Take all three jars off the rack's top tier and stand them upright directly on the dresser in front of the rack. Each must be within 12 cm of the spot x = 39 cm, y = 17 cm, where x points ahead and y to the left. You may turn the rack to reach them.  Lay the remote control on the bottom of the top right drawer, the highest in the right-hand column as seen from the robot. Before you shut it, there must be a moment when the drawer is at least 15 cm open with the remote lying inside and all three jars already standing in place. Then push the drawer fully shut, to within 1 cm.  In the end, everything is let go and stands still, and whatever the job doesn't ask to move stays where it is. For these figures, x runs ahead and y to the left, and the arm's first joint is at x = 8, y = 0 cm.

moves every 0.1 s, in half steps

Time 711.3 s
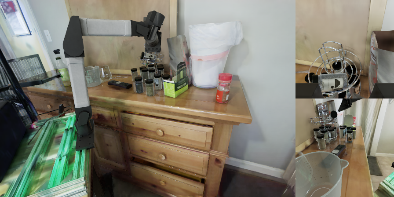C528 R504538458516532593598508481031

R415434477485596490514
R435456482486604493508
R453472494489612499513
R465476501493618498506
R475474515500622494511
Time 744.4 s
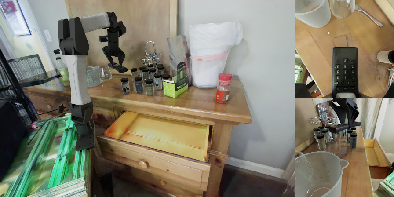C528 R451556457479591536588502548045

R564486353496624499490
R567490354499624498490
R569490355501626496490
R576498358501624496490
R582506364501624496490
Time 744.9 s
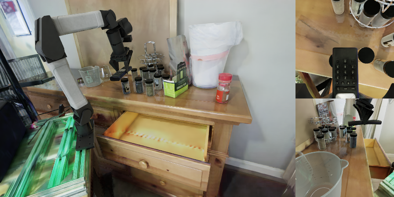C528 R466557427510592538596502471045

R590516371501622496490
R591522376501620496490
R595526384499620496490
R594528388499620496490
R598534393499620496490
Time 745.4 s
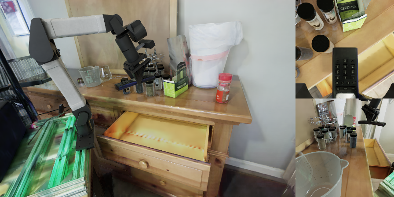C528 R485563403536591520547501412045

R600546395498620499490
R596572396498618501490
R595588398498616501490
R569620417498594501490
R549642435498572501490
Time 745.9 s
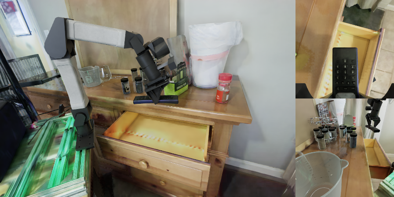C528 R505581384541591493482501402045

R517658462499546502490
R502664477499528502490
R494666485497516503490
R491666488497510503490
R488664487497508505490
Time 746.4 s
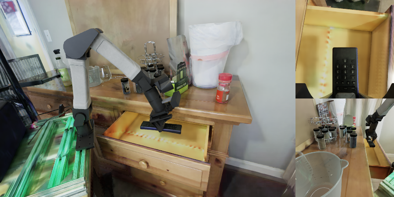C528 R508617382540591488470501405045

R487662489497508505490
R489636489497508505490
R491612488497508503490
R497584488498506501490
R503570489498506499490
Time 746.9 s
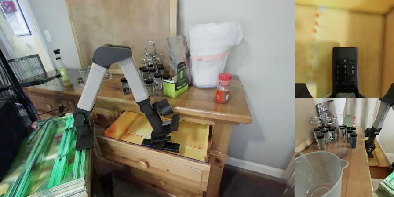C528 R506643382538592488469500405045

R501552489498506499490
R501538489498506499490
R506526490497506497490
R508524490497506497490
R506516490497506497490
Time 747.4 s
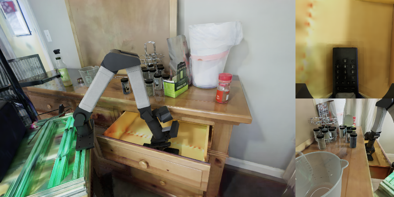C528 R505651382537592488469500405045

R508508490497506497490
R512500491497506497490
R510500491497506497490
R512500491497506497490
R510500491497506497490
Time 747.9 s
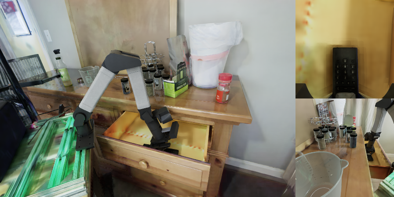C528 R504652381537592487469499405045

R511500493499506496490
R511500493499504496490
R509498495
R508498498
R506498500
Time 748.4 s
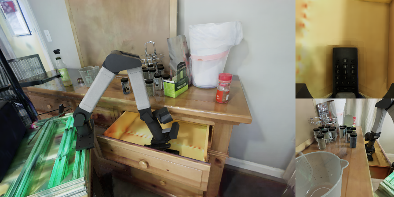C528 R505652380538591486467499406045

R506498500
R504498501
hold
hold
hold
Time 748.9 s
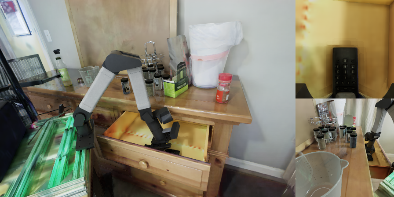C528 R506652380538591486466499406045

R501500502500500500518
R501500502500500500518
R501500502500500500515
hold
hold
